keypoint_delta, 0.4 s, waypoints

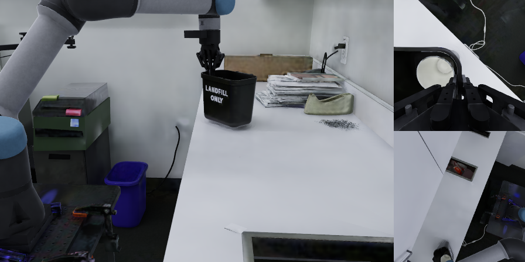R 49 248 1397, 3 100 -5, -64 6 77, 7. Camera 409, 0 31 95, 100 0 0

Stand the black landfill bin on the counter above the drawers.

R499507501495500506504500495
